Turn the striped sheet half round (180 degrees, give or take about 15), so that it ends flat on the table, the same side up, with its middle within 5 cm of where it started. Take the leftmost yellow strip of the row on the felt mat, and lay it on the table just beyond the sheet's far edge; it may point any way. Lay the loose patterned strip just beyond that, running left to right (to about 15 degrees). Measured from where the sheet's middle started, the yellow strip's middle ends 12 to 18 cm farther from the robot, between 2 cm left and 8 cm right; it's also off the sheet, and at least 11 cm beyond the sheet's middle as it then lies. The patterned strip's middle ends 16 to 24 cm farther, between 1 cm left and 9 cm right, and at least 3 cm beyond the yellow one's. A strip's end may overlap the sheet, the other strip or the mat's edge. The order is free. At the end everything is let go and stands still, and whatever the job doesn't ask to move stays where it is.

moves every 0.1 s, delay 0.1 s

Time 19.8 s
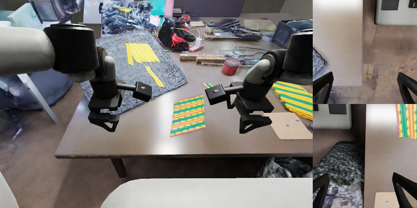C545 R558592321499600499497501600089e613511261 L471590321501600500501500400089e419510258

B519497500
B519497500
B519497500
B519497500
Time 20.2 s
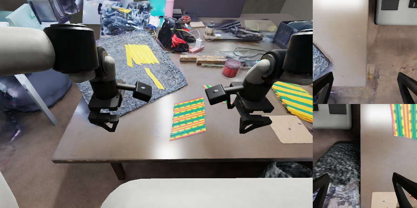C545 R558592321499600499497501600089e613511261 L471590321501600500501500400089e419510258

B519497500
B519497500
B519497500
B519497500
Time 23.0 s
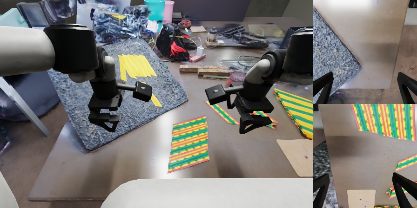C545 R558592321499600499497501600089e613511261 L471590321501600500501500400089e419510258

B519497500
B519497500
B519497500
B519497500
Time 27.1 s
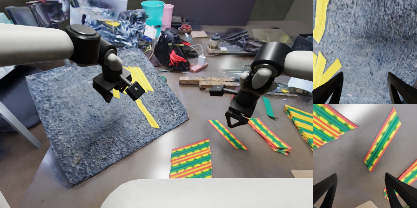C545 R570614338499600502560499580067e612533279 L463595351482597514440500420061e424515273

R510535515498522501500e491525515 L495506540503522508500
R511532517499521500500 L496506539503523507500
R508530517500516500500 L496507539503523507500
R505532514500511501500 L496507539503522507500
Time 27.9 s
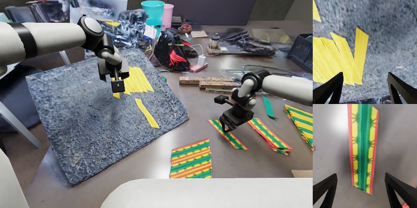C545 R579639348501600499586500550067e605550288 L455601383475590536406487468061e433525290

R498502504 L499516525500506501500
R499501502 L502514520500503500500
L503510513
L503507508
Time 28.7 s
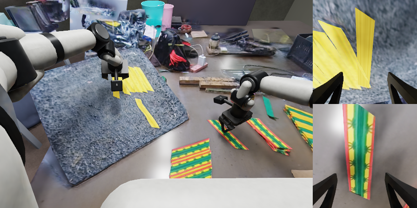C545 R579641349501600500586499551067e604549289 L453608394475589538404484475061e441532299

R498498500
L501498501
L502499500
L502499500
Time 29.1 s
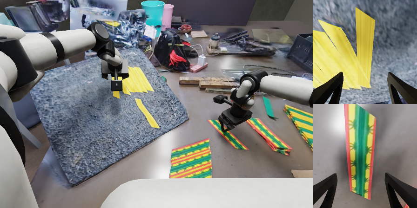C545 R579640349500600500586500550067e604549289 L453608394476589538404485475061e441532299

hold
hold
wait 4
R501501500 L500501499500500499478
R501505499 L499504499500500499478
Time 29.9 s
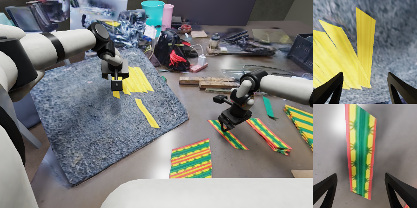C545 R578640350500600500586500550067e604549289 L453608394476589538404485476056e441533299

R502512497500501500500 L497511498499500500488
R502518496 L496515497
R503519494 L497516497500501501500
R502515494499501500500 L497514498
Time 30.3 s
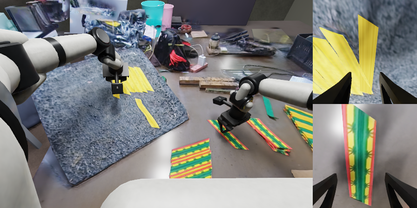C545 R579644350500600501587500550067e604551289 L453612393477590538404486476038e441534299

R501510497 L496514498
R502507499 L497509499
R502506499 L498508500
R501506499 L498508501
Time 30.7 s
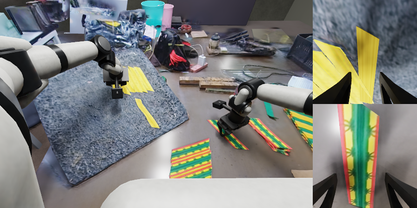C545 R579648349500600501587500549067e603553289 L453617393477590538404486477038e441537299

R500507499 L496509501
R500505499 L497508501
R500503499 L497506502500500500500
R501503499 L497505502
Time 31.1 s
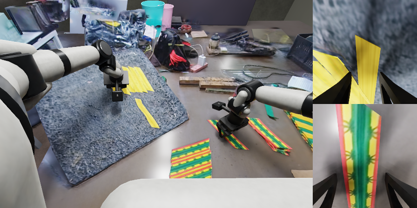C545 R579650349500600501587500549067e603554290 L452621393477590538404485478038e442539300

R501504499 L497504502
R501504499 L497503502
R501503499 L497502501
R501502499 L498501501
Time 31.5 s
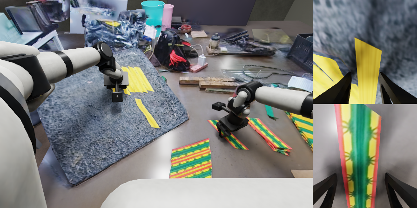C545 R579651349500600501587500549067e603554290 L452622393478590538404485478038e443540300

R501501499
L498500500
R501500499
hold
R501499499 L498499500
R501498499 L498499500
R501498499 L497498500
R502499499 L497497500
R501499499 L498497500
R501499499 L499497500
R502499499 L500497501
L500498501
R500500500 L500500500
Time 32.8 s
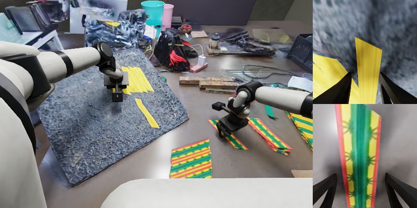C545 R579651349500600501587500549067e602554290 L452622393478590538404486478038e443540300

L500500500
hold
hold
hold
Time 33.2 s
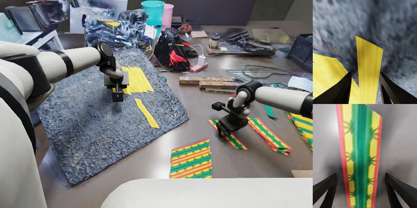C545 R579651349499600501587500549067e602554290 L452622394478590539404486478038e443540300

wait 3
R500500499500500500495 L500500499499500500495
R500500499500500499495 L500500499499500501495
R500500499500500499490 L499500500500500501490
R500500499500500500490 L499500500500500500490
R501499500500500500490 L498501499499500500490
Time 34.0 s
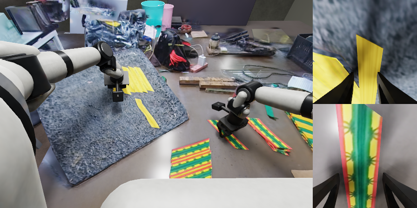C545 R579651349500600501587500549058e603555290 L452622394477589539404485477029e443540300

R500499500500500500490 L498500499499500500490
R500500500500500500490 L500500500500500500490
R500500500500500500490 L500500500500500500491
R501500500500500500490 L500500500500500500492
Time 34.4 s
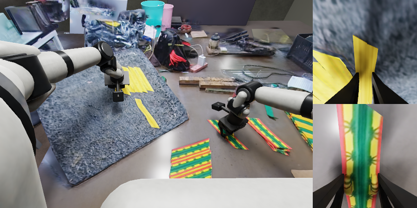C545 R579651349500600501587500549045e603555290 L453622394478590538404486478016e443540300

R501500500500500500495 L500500500500500500493
R501500500500500499495 L499500499500500500495
R502500500500500499495 L499500499500500500495
R501500500500500500505 L500500500500500500495
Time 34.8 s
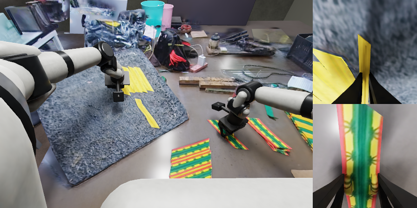C545 R579651349500600501587500549044e603555290 L453622394478590538404486478008e443540300

L501500500500500500495
L501499499500500500505
hold
hold
hold
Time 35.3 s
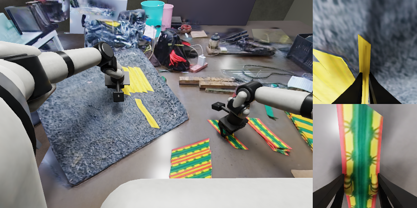C545 R579651349500600501587500549044e603555290 L453622394478590539404486477008e443540300

R501496500 L501495498
R501493500 L502490497
R497486501500497500500 L504481494499499499500
R494480503501495500500 L505473492500497499500
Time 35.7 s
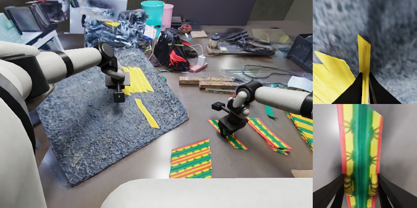C545 R578651348500600501587500550044e603554290 L454622392478590537404486477008e442539300

R489481505501488500500 L507471488500491497500
R485484508501482500500 L507476483500486495500
R478489508500478500500 L506490476498482493500
R471491510501476501500 L505498474497478492500
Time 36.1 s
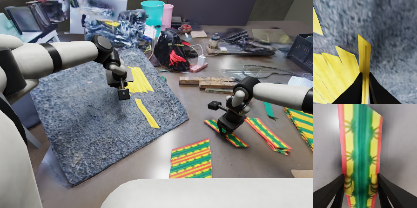C545 R575647348501600499577500564044e602550291 L458615385478592531407491464008e437534295

R467491513502474501500 L506502472496476492500
R469491512502474501500 L507503471496477492500
R470491512501474501500 L508503471496477492500
R472491511501475501500 L507503472496477492500
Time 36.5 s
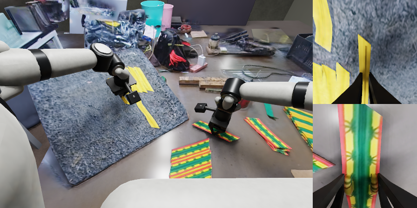C545 R564647350500600499549501587044e597546294 L462617373481596519423498436008e431533290

R473492512501475500500 L508503472496477491500
R474493511501475500500 L509504471496477491500
R476495510501478500500 L508504471496476491500
R479497509501480500500 L509504471496476491500
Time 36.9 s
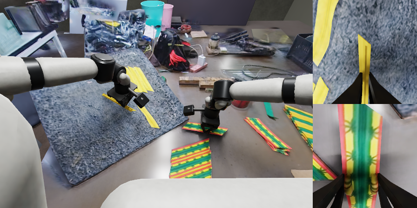C545 R554646353499600500516501599044e592543298 L466620360489599507449501414008e428533286

R486502506501487499500 L508503476497479492500
R492506504501492499500 L507502480498482493500
R496508503500496500500 L504500487499488496500
R499508501 L503498493500492497500
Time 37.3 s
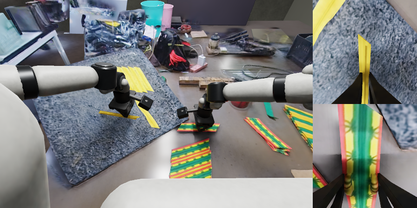C545 R549648355500600501500499600044e588543300 L470623350499600499475498403008e425533283

R499505499 L501497500502496498500
R498500501 L500496503
R498498502 L499495505
R498497502 L500494505
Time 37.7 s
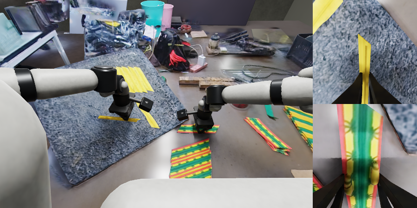C545 R549650355500600500500500600044e588545300 L470624347501600498480498402008e424534282

R498497502 L501494505
R498497502 L500496504
R498497502 L500497502
R499497502 L500497502
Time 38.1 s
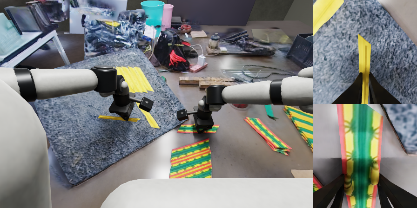C545 R549650355500600500500500600044e588545300 L470624347501600499480499402008e424534282

R499497501 L500498502
R499498501
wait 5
R500499500500500500520
R501499500500500500520
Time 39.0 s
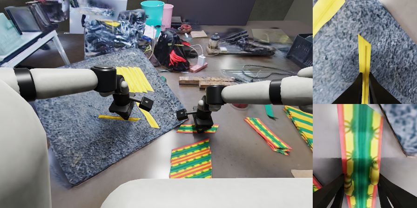C545 R548650355500600500499500600047e588545300 L470624348501600499480499402008e424534282

R501499500500501500514
hold
hold
hold
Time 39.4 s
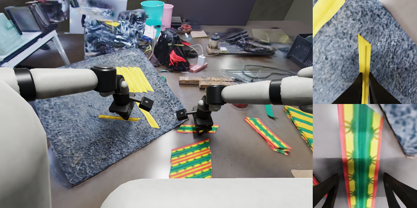C545 R548650355499600500499500600063e588544300 L470624348501600499480499402008e424534282

hold
R501496500
R500494500
R498485497
R498476495
R497475482500504500500
R495479469500507499500
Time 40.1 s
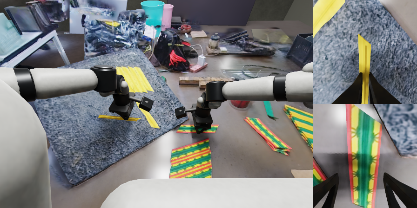C545 R546644353498600500499500600063e589541299 L470624348501600499480499402008e424534282

R489489453499509499500
R485496444499511500500
R484501439499512500500
R484503438498513500500
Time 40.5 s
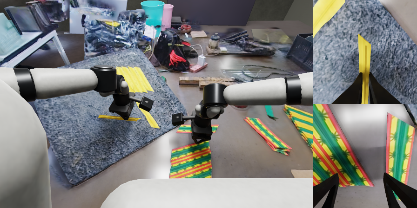C545 R541640334499600500513500599063e594541296 L470624348501600499480499402008e424534282

R484502443498512500500e515545484
R485504442498511501500
R488510451497509501500
R492514461497506500500
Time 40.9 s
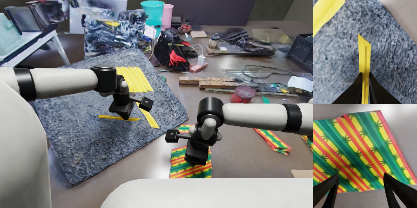C545 R534640313498600500529500596063e599558290 L470624348501600499480499402008e424534282

R497511481499504500500e500535482
R496509488e499512493
R500503497 L500498499
hold
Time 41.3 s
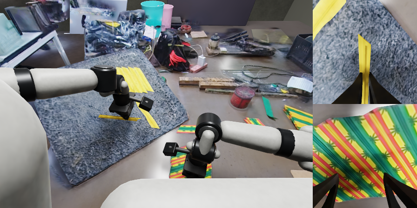C545 R532645305499600498533502594063e599572284 L470623348501600499480500402008e424534282

hold
hold
R502501501
R502504502
R504508505
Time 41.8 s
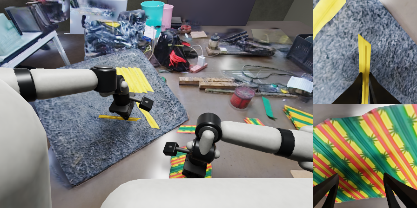C545 R533646306498600499534502594063e599572284 L470624348501600499480500402008e424534282

R505511504499499499500
R504510504
R504507505
R499504502
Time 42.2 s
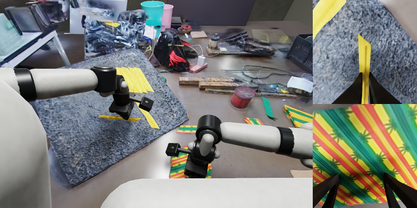C545 R535650307500600498534502594063e599569285 L470624348501600500480500402008e424534282

R499503500
R499504499
R499504499
R500503499
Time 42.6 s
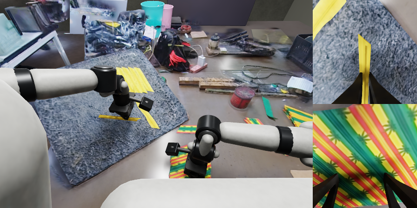C545 R535651309500600499533501594063e599569286 L470624348501600500480500402008e424534282

R500503498
R500504496500495499500
R500504494500490499500
R501504490499484500500e496471514
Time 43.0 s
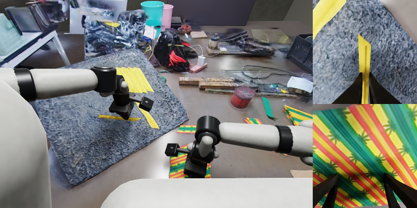C545 R535651309500600500529500596063e598566287 L470624348501600500480500402008e424534282

R502504487498481499500
R504503485496481498500
R504503483495481498500
R504504484496480499500
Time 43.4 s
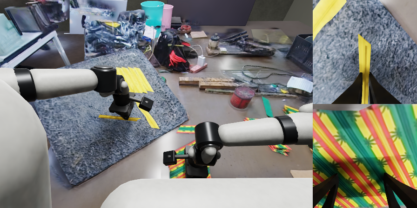C545 R533651306500600500502500600063e596555292 L470624348501600500480500402008e424534282

R504504485497480499500
R504504484497480498500
R504504484497481498500
R504505486497488499500
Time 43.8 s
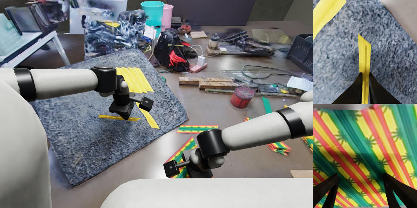C545 R534651304501600500475500597063e593546295 L470624348501600500480500402008e424534282

R504505488497487499500
R504505489496482499500
R505504489496480498500
R505503491498481498500
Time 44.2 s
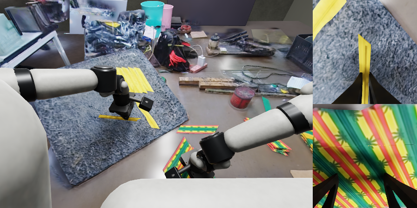C545 R533651302500600500454501589063e590540297 L470624348501600500480500402008e424534282

R504503491499481498500
R504503491498480498500
R504503492498480498500e497492500
R504503493498480499500e499495499
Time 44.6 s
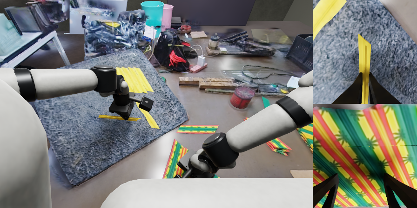C545 R533651302502600501431501573063e586534298 L470624348501600500480500402008e424534282

R504503492498480500500
R505503492498480499500
R507504494499480497500
R507504495499480498500e500498499
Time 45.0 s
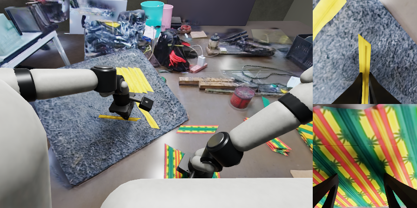C545 R533651301500600501414500551063e585531298 L470624348501600500480500402008e424534282

R506504495499480498500e504500498
R506504494498481498500
R506504495498481498500
R508503495499480498500e502499499
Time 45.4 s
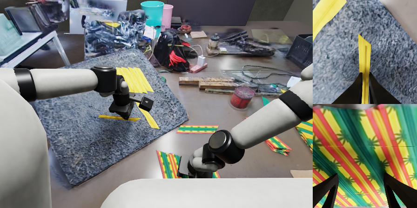C545 R533651301501600501403500524063e584529298 L470624348501600500480500402008e424534282

R507503495499479499500e506502498
R506504494498481499500
R506504495499481498500
R507504496500480498500
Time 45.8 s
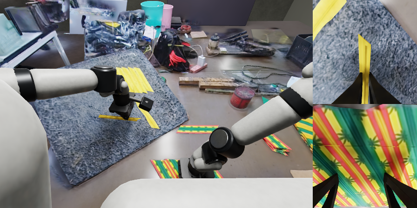C545 R533651301500600502400500495063e584528298 L470624348501600500480500402008e424534282

R507503497499480498500e505504499
R507503497499480498500e509507498
R507504495498482499500
R506504496498481499500
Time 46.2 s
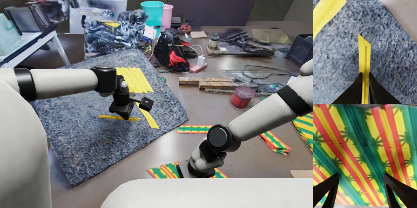C545 R533651301500600503406501466063e583528299 L470624348501600500480500402008e424534282

R506504498499480499500
R506504498500479499500e502506501
R506504498500479498500e506508500
R505504497499482499500
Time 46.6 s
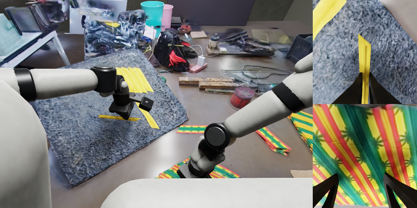C545 R533651301499600502420501440063e581528300 L470624348501600500480500402008e424534282

R506503497498481499500
R507503499499480498500
R506503499500480498500e500505502
R505503499500480499500e503507501
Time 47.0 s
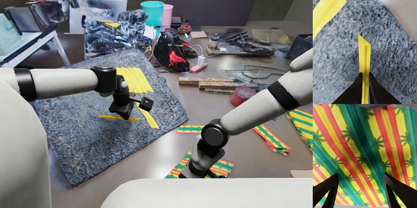C545 R533651301498600502439500421063e579528301 L470624348501600500480500402008e424534282

R504504498499481500500
R505503497499481499500
R506503498499480498500
R505503498499480498500e498505502
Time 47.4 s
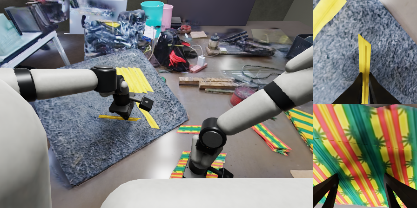C545 R533651302497600501463500407063e579529301 L470624348501600500480500402008e424534282

R506503499500484498500e504508500
R503504497499490499500
R504503496499496500500
R504503496
